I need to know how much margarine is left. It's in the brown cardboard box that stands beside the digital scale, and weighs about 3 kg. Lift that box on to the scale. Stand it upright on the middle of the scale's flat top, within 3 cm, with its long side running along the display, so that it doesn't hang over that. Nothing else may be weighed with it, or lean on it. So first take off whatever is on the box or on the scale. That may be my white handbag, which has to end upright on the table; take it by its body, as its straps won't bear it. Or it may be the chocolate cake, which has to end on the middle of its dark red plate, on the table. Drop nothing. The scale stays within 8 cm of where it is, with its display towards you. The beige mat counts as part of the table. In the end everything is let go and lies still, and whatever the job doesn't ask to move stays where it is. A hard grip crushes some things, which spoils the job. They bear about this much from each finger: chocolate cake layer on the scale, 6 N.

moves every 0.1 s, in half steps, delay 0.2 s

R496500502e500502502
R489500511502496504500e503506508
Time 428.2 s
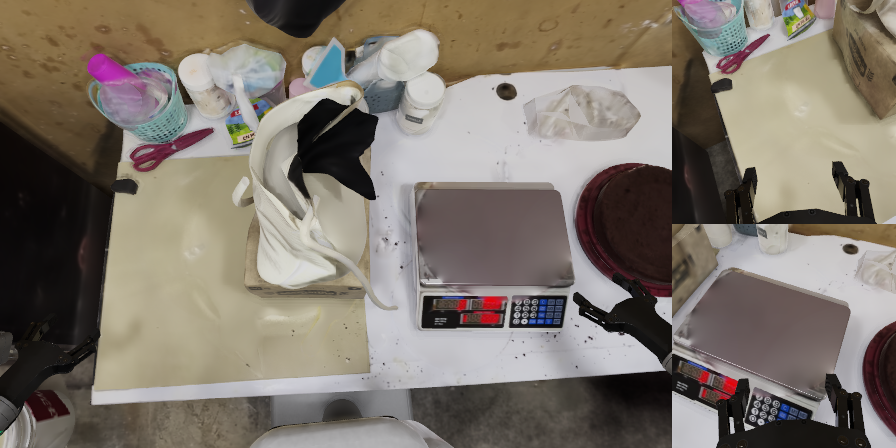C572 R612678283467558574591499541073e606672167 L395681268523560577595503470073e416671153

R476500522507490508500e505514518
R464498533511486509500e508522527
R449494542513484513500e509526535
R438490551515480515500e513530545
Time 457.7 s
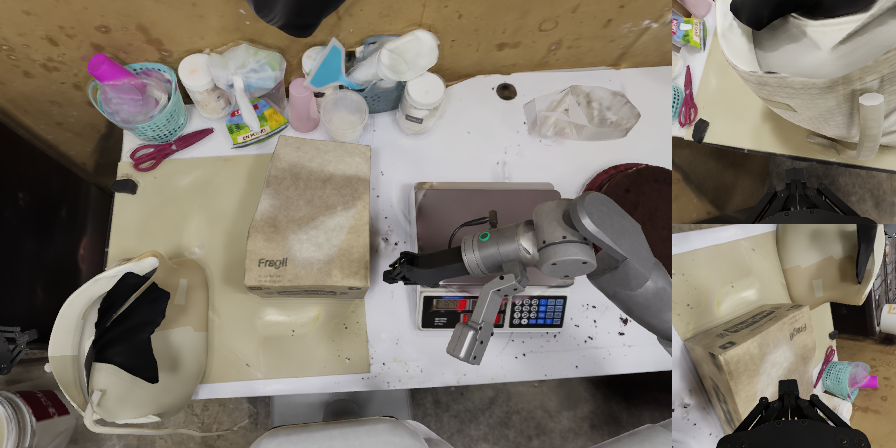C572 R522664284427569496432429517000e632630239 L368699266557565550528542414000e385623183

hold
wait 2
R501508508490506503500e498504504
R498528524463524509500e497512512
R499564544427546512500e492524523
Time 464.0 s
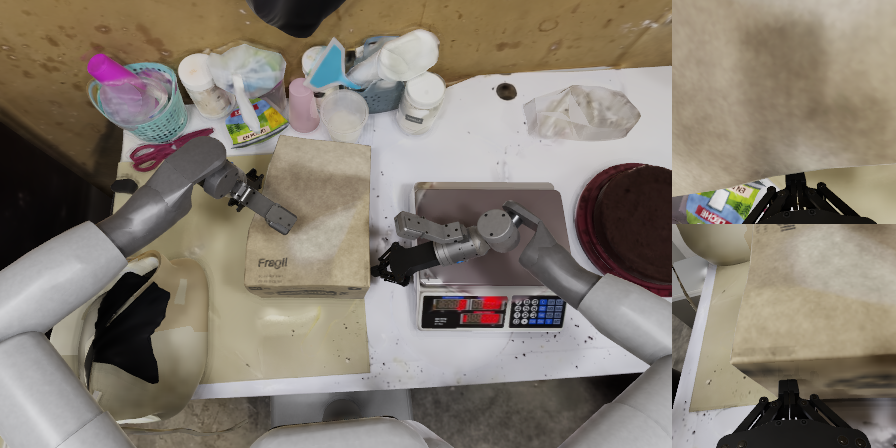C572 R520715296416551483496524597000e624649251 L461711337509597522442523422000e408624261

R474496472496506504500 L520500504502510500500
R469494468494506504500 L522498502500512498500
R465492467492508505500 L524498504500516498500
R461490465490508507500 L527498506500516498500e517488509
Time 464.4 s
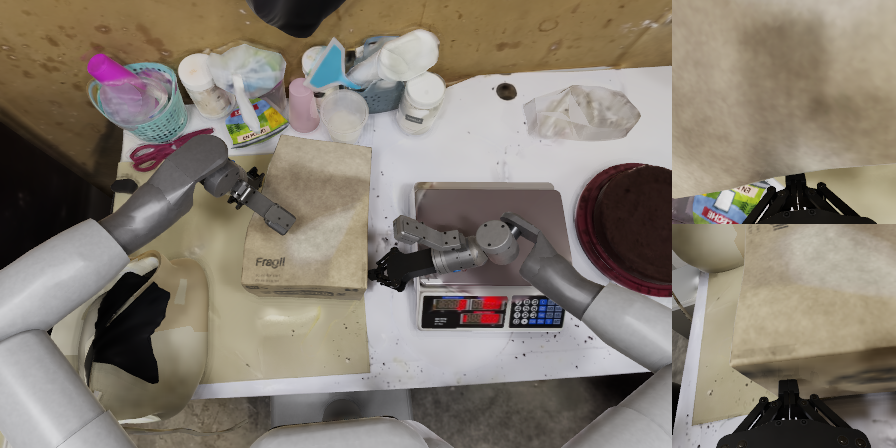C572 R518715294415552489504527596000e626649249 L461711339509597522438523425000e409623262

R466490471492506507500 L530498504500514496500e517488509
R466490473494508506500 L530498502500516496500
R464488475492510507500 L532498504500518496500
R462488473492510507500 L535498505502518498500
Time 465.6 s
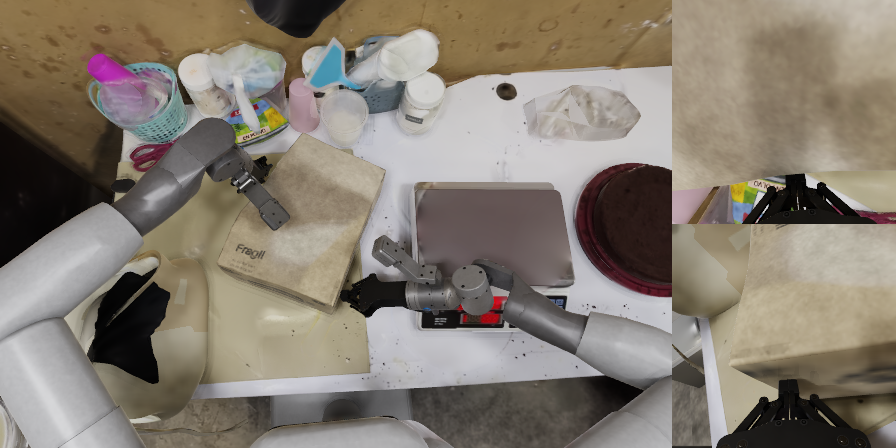C572 R503716284412547504527542587000e627653245 L463710346510597523421521443000e415622266

R463486493494512506500 L540502499498518496500
R461484491494512506500 L542502501498518496500
R500500500500500500500 L500500500500500500500
R500500500500500500500 L500500500500500500500
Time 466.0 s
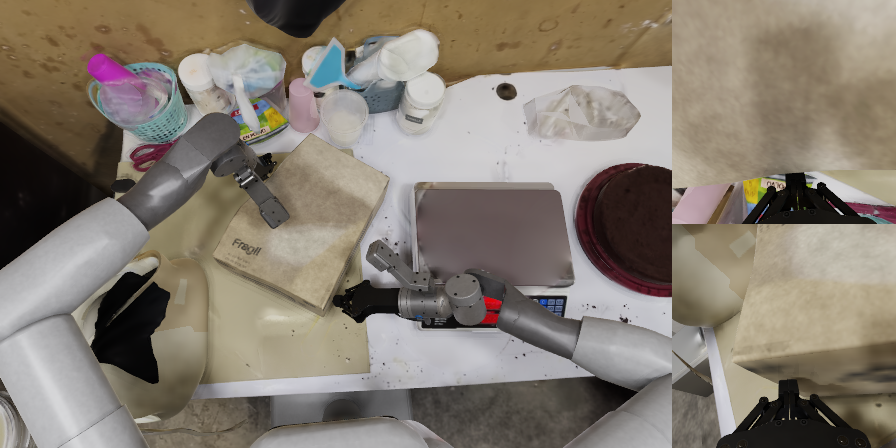C572 R500716282412546507531546584000e626654245 L465710348510597523416521450000e417622267

R490498501
R496498498 L504500500
L504502498
L504502498
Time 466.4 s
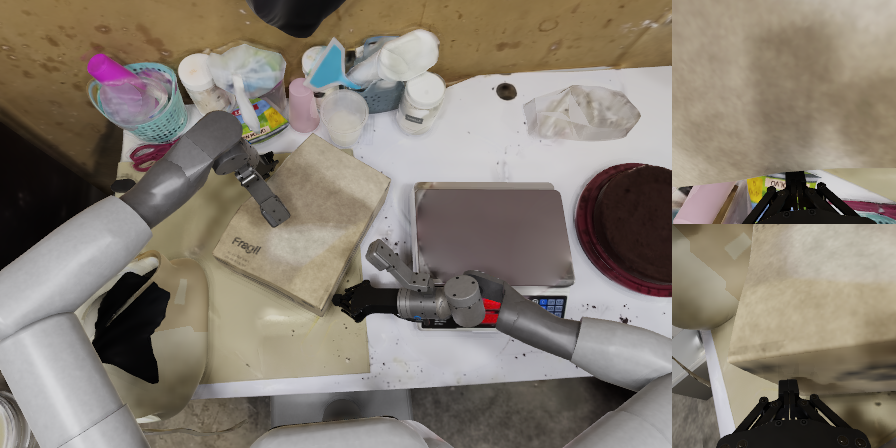C572 R500716282412547508532546583000e626654245 L466710349510597523416521451000e417622268

R496496498502502504500 L506506498498502496500
R494494498502504506500 L508510497495504492500
R490498495 L510508499496502494500
R485500493 L512506501
R477498492498500502500 L516502505500504498500
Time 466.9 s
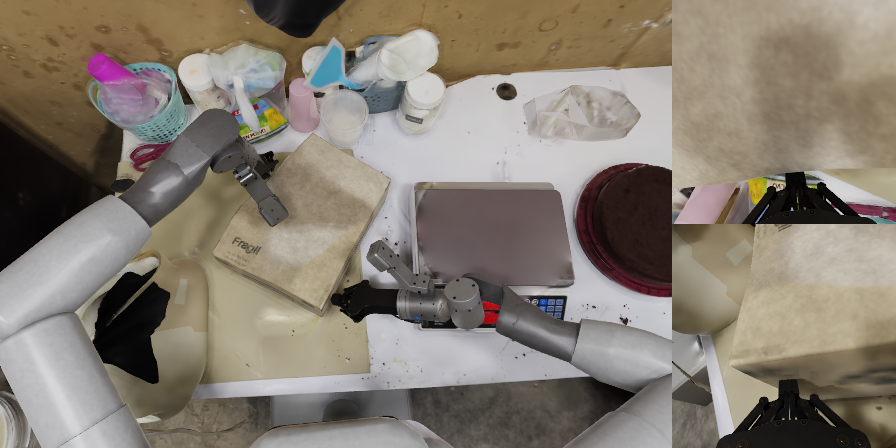C572 R500715283411545510532546583000e626655245 L466710349513597522415522451000e418623268

R473496490498502502500 L520502504500506498500
R469494490496508504500 L525502506500510500500
R467492490494512504500 L529502506500514500500
R465492491492512505500 L532502504500514498500
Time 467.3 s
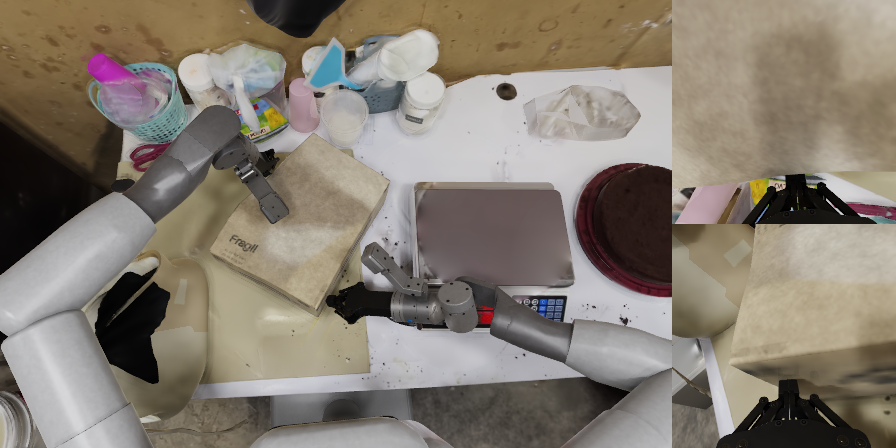C572 R497716282411545512535547581000e625657246 L466711351512597522415521453000e419624269

R465490493492510505500 L534502503500514496500
R465488495494512506500 L536502501500516496500
R466486499494512506500 L538502501500516498500
R466488499494512506500 L540502499500516498500
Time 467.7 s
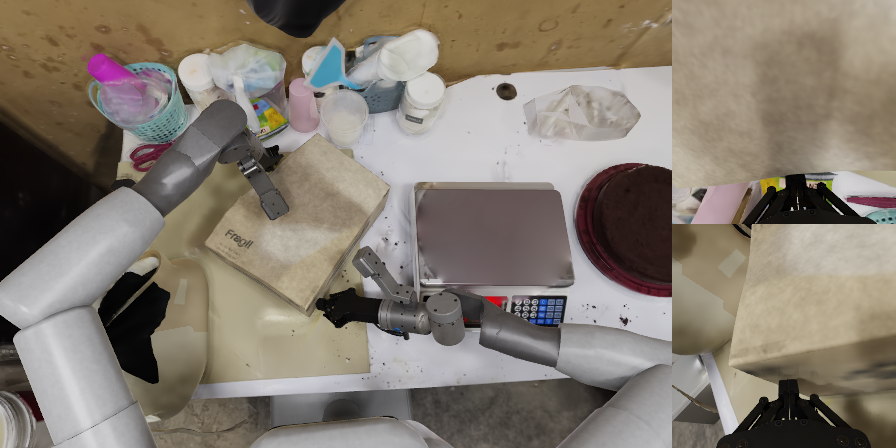C572 R491717280412545517541552575000e623660247 L468711354512597523411520459000e422624271

R466488503496512504500 L540502499500516496500
R468488504494514504500 L540502497500516496500
R468486506494514506500 L540504497500516498500
R469486508496514506500 L542504497500516498500
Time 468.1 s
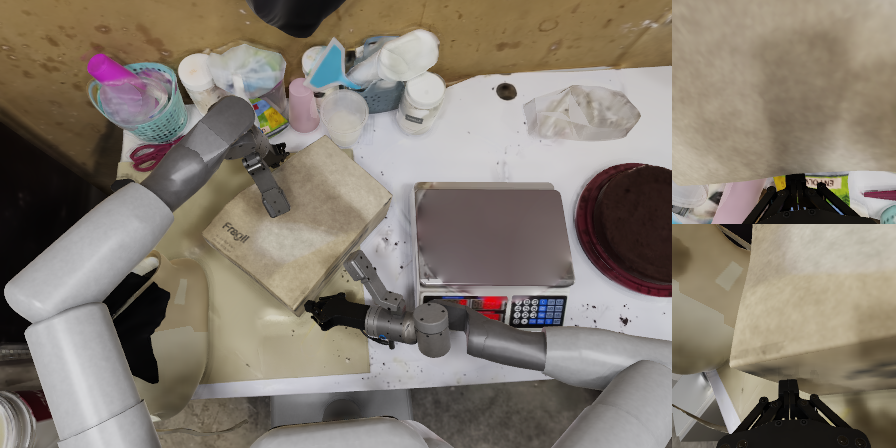C572 R486717280413545523547556568000e619665249 L471710356513596523408520467000e425625272

R469488510496514504500 L540504495500516496500
R469488510496514504500 L540504493500516496500
R469488512496514506500 L540504493498516498500
R471488516494514506500 L542504493498516498500
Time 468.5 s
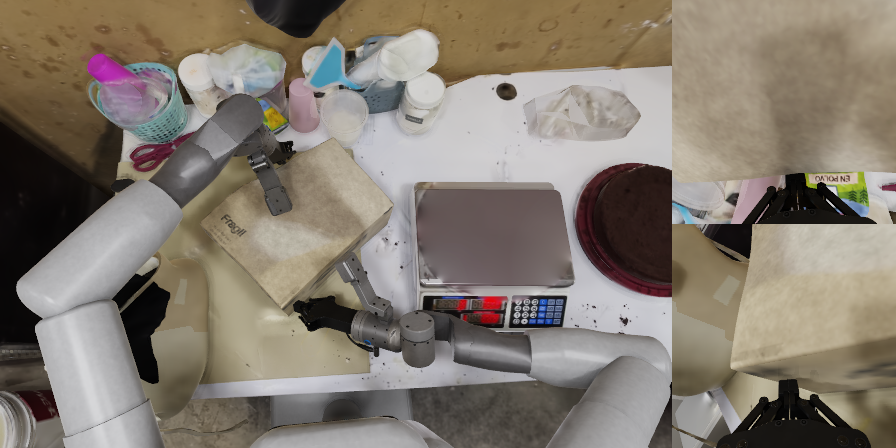C572 R480716280415544529552560561000e615670250 L475710358513596524405520475000e428625273

R473490518494514504500 L540506493500516498500
R474490522496516504500 L538506493500516496500
R474490522496516504500 L539506491498516496500
R474490524496516504500 L539506489498516498500
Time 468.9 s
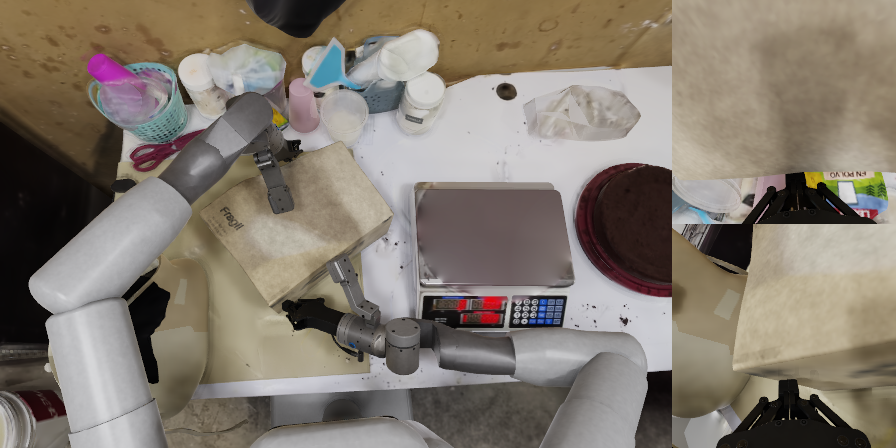C572 R475716280417544534555564553000e610675252 L478710359514596525403519484000e431625274

R476490524496516502500 L539506489498516498500
R476492526496516502500 L539508489498516498500
R476492528496516504500 L539508489500516498500
R476492530494516504500 L539508487500516498500
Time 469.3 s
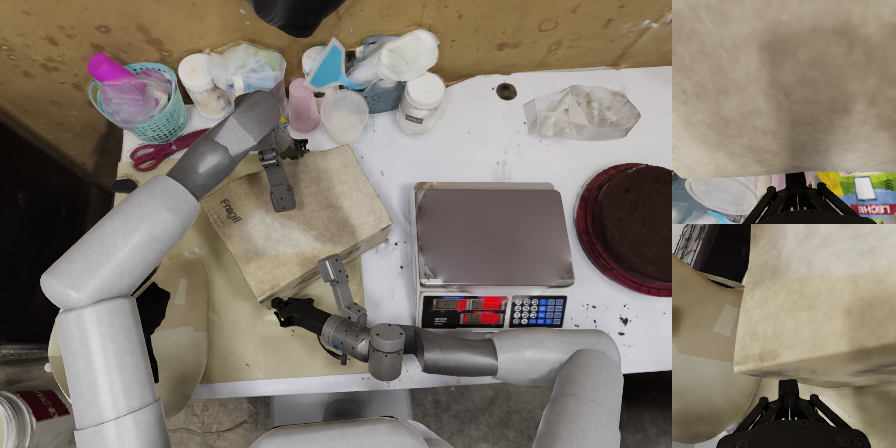C572 R469715282420545539559567545000e603680253 L482710360515596525402518492000e434626275

R478492530494516504500 L537508485498516498500
R480492532496518504500 L539508483498516498500
R481492534496518502500 L537508483498514500500
R481494536496516502500 L537508483498516500500
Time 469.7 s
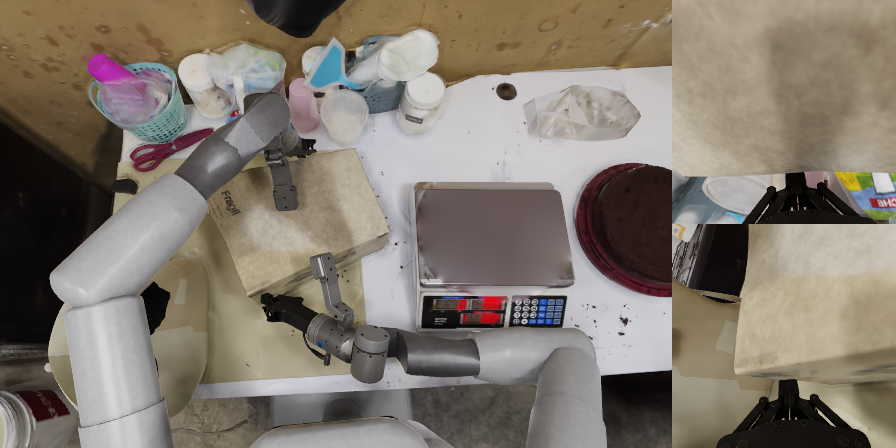C572 R464715284423546544562570535000e596684254 L486709361516595527401517501000e436626276

R481492538496518502500 L537508483498516498500
R483494537496518502500 L535510483498516498500
R483494539496518504500 L535510481498516500500
R485494539496518504500 L535512479498516500500
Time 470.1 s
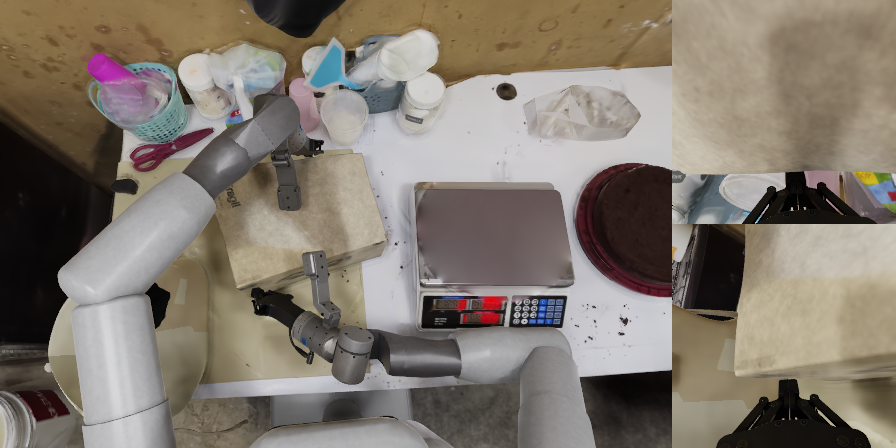C572 R459715288426547549564572526000e589688254 L490709362517594528402515509000e438626276

R487494539496518502500 L535512479498516500500
R487494541496518502500 L532512477496516500500
R487494541496518502500 L534512475496516500500
R491494541496516502500 L530512478496512500500
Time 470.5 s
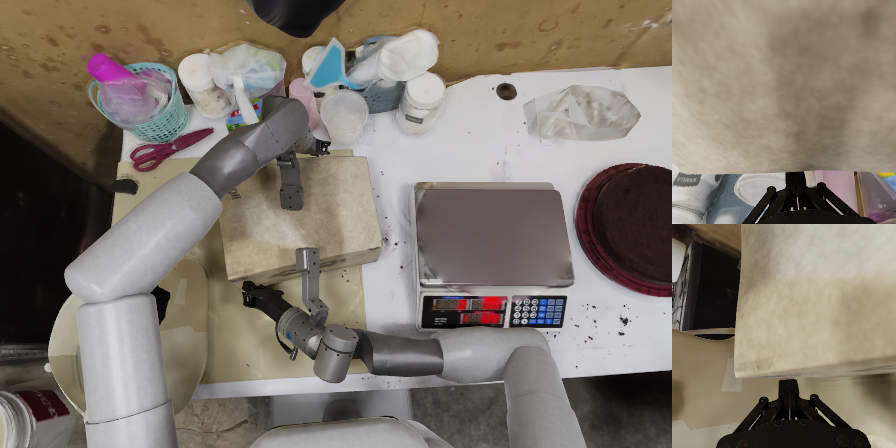C572 R455715291430548553564575517000e582690254 L494709362518594529402514517000e440626276

R493496539498512502500 L527512480496510500500
R499496534500510500500 L524512478496508498500
R502496532502506500500 L521512480496506498500
R504496520 L517512483494504498500
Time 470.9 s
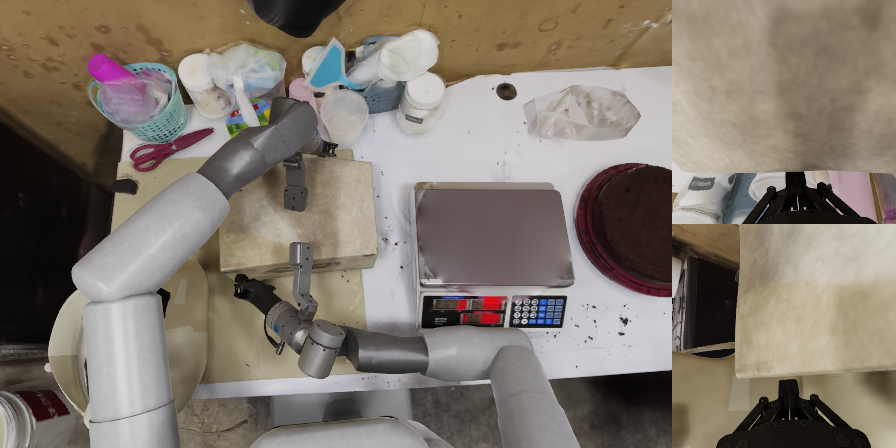C572 R452714295433549556564576510000e576692254 L497709361519594529403513523000e442626277

R505496510504506500500 L517512487494504498500
R510494501504504500500 L515500487494504498500
R512494495502500500500 L513488487
R511496491500498500500 L511480489
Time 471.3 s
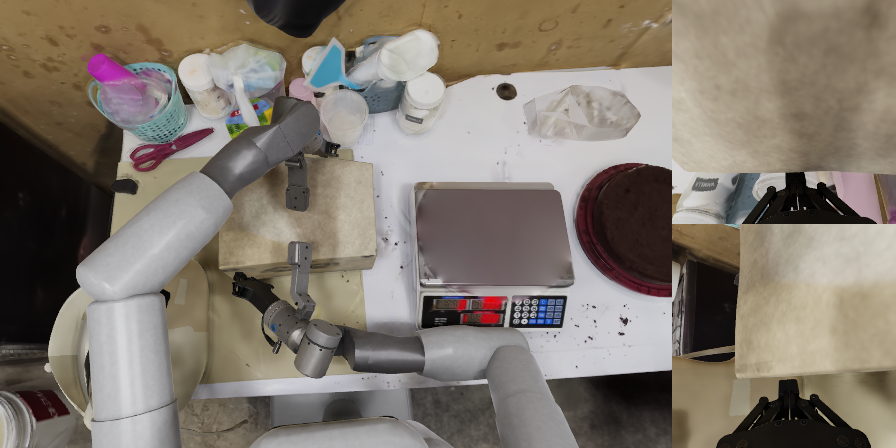C572 R451714295434549557565576509000e575692255 L498709361519594528404513523000e443626277

R509498487500496500500 L508478493
R507500485 L506480496
R503500490 L500484502
R507498489500496500500 L500486502
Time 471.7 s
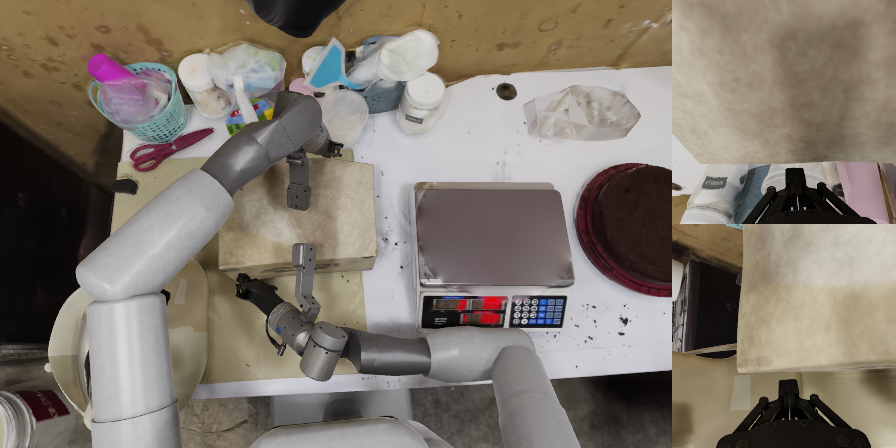C572 R453713294433549557564576510000e577692254 L500706360520594526404514525000e444625277

R511498491500494500500 L500484500
R511498491500494500500 L500482500
R510496493 L500484500
R510494493500496500500 L500486500
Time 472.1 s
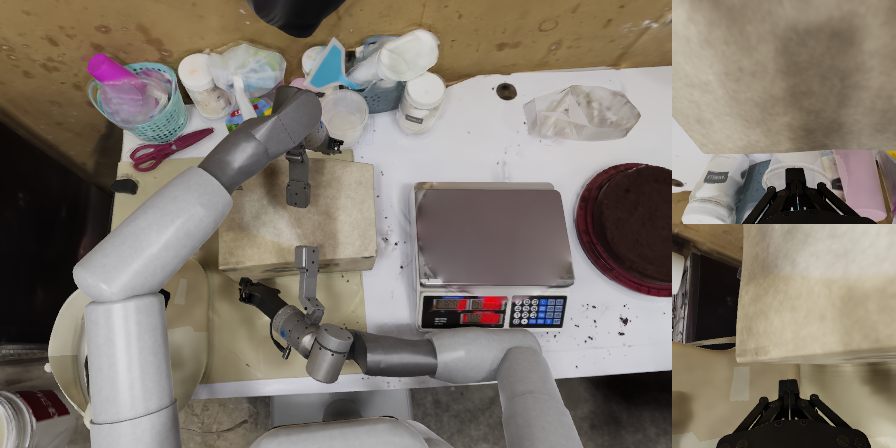C572 R455713292432549554564576512000e580691254 L500703360520594526404514525000e444623277

R510496493 L500488500
R510494495502496500500 L500488500
R508494495 L500488500
R506496496500496500500 L500490500
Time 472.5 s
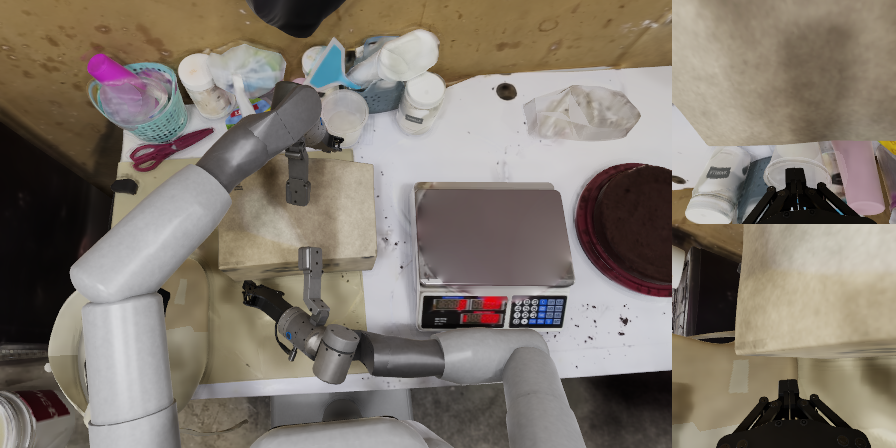C572 R457712290431549553564576513000e582690254 L500701360520594526404514525000e444622276

R506498496 L500490500
R506496498 L500492500
R504496498502498500500 L498492500
R504496498 L498492500
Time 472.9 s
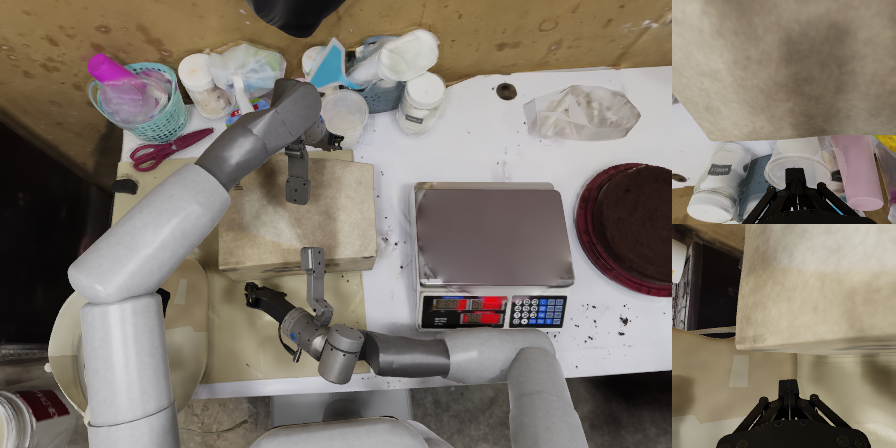C572 R458712289429549551563576515000e584690254 L500699360520594526404514525000e444621276

R506498498500496500500 L500492500
R506498496 L500492500
R506496500 L500492500
R504496498 L500492500
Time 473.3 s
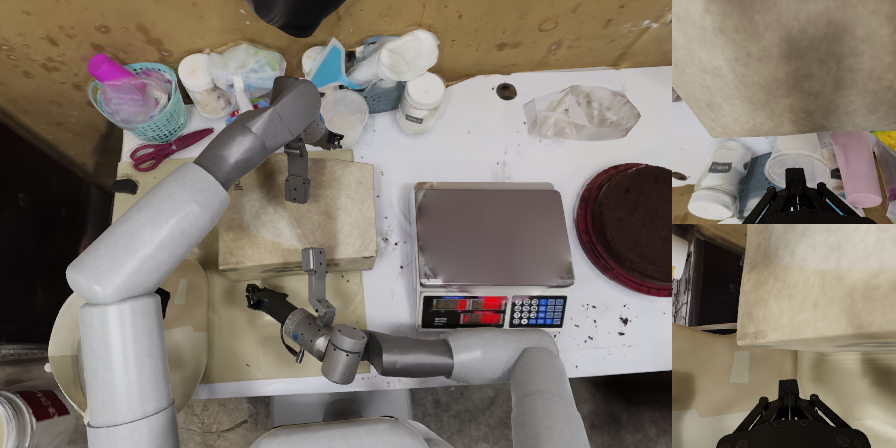C572 R458712289429549550563576516000e586689254 L500698360520594526404514525000e444621276

R506496498502498500500 L500492500
R506498498 L500492500
R506498496500496500500 L500492500
R504498496 L500494500
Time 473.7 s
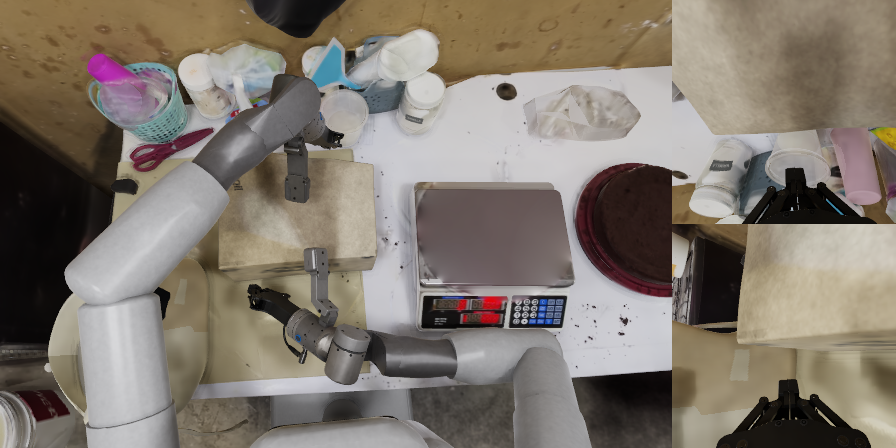C572 R459711288428549550563576517000e587689254 L500697360520594526404514525000e444620276

L500496500
hold
hold
hold
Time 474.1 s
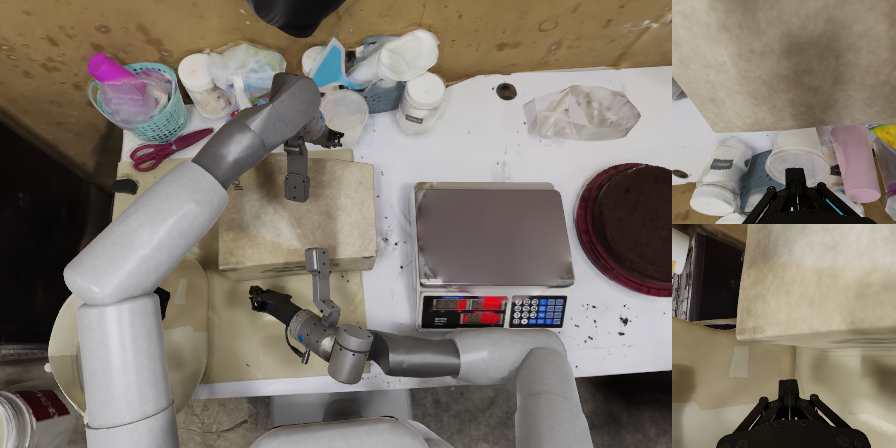C572 R460711288427549548563576517000e588688254 L500696360520594526404514525000e443620276

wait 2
L494500500500498498500e494498498
L476498500498492494500e480496496
L452496500493484488500e459494491
L428496498489476485500e443490486
L409494493486468479500e428488477
L395492486484462473500e413486469
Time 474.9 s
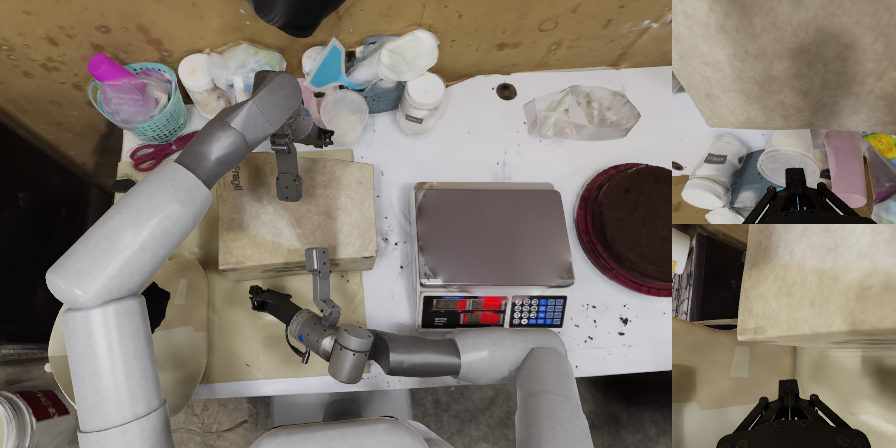C572 R460711288427549548563576518000e588688254 L494695359525594524404521517000e437619274

L386490479482456469500e405488459
L384490473481454465500e402492449
L387488467479452461500e401496441
L391486460479450458500e405500433
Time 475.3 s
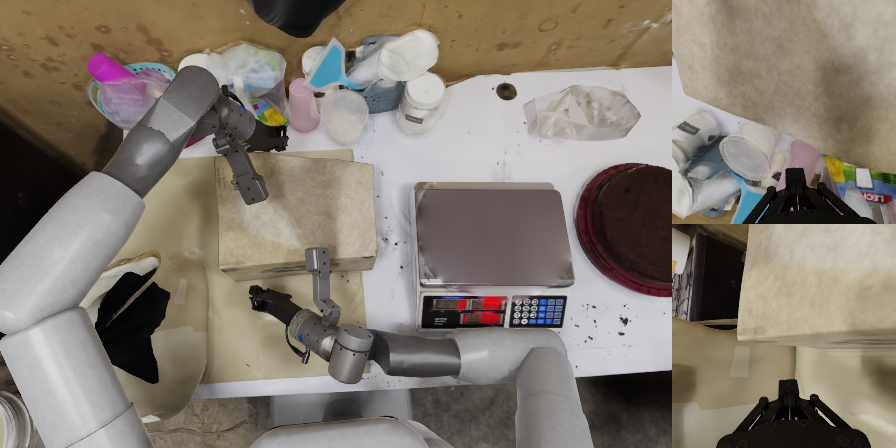C572 R460711288427549548563576518000e588688254 L474692356539590521410542486000e421617268

L398484458479450456500e410504427
L406486455479450456500e420508422
L418486456479454456500e430512423
L431486457481460457500e440516426
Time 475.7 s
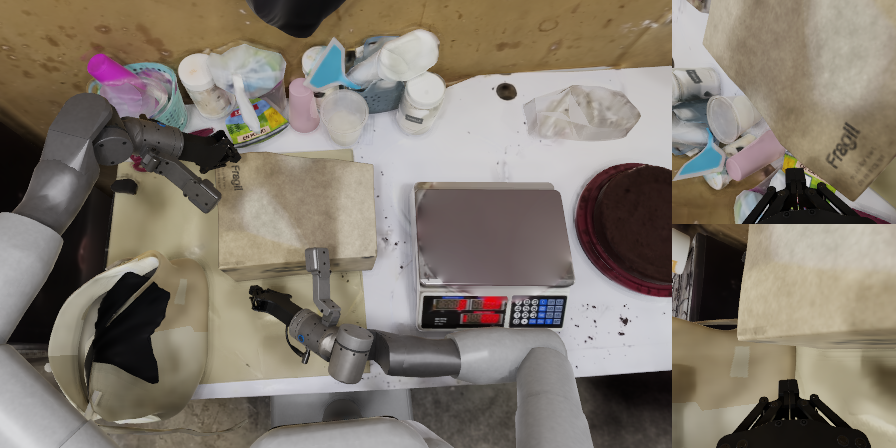C572 R460711288427549548563576518000e588688254 L454688348558577525439562450000e402617254

L443488462485464463500e451516434
L456492469488470469500e464514443
L468492476490480475500e475512458
L481498485493488485500e486508477
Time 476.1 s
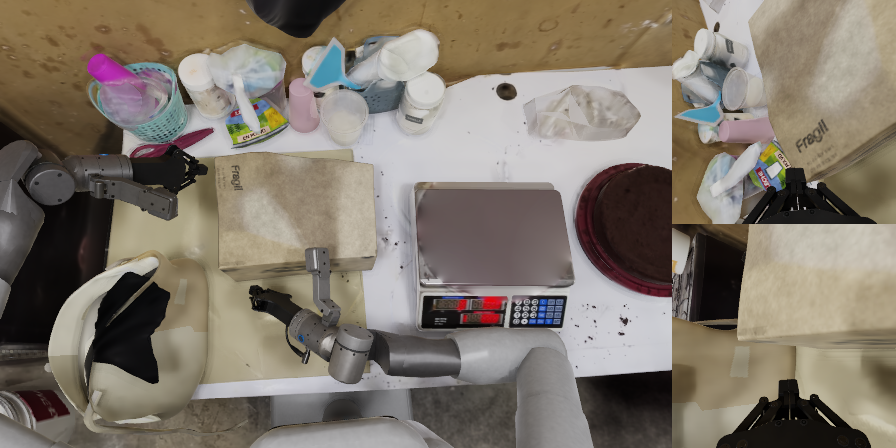C572 R460711288427549548563576518000e588688254 L441685340571561535476567430000e391620241

L493502492498494494500e495504490
L500504496
hold
L498504500
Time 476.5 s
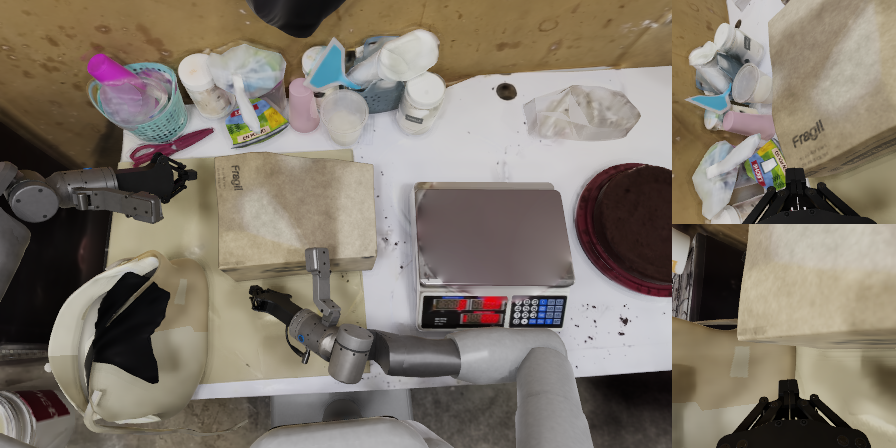C572 R460711288427549548563576518000e588688254 L438684338574556538488567426000e388621236

L498504500
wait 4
L490516501492496501500e502502506
L468556498470482500500e505512516
L449600486442468496500e508524527
L451620462423462490500e511534533
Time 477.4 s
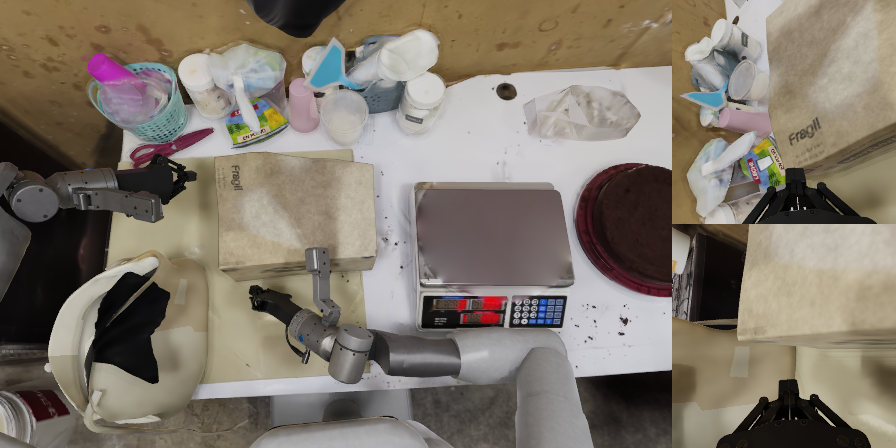C572 R460711288427549548563576518000e588688254 L437687338572558538491562422000e388622237

L468612442420464482500e513538533
L487582439430472479500e510536527
L497548456455484483500e507526517
L501518484481494493500e505512508
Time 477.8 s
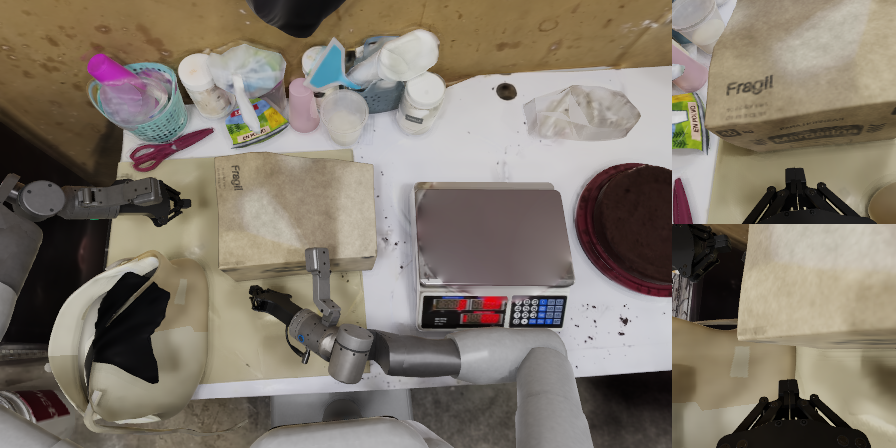C572 R460711288427549548563576518000e588688254 L429708329571567522516514402000e390627242

L500504498
L502496502
hold
hold
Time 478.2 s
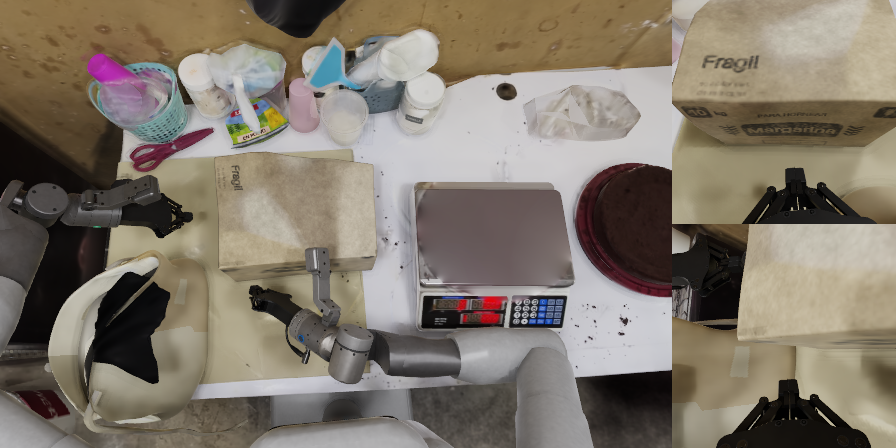C572 R460711288427549548563576518000e588688254 L429712325573567516522500402000e391630244

R496486502508494499500e505492510
R490454499524474502500e522466528
R487424487540452503500e546434549
R500416472546440500500e560408554
R515426457544438497500e562398547
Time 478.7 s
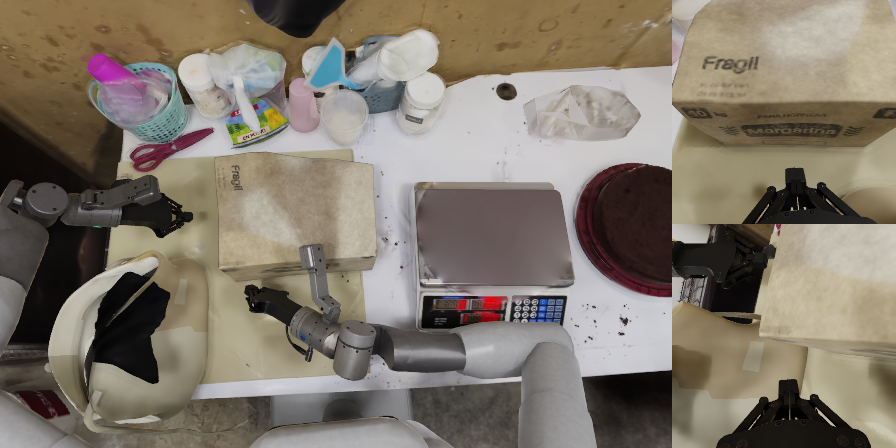C572 R458704286420542543558574534000e591683257 L429712325573567516521500402000e391630244

R527448454534446493500e555408532
R524472468519466492500e535438517
R513490491508488497500e515474507
R504498498
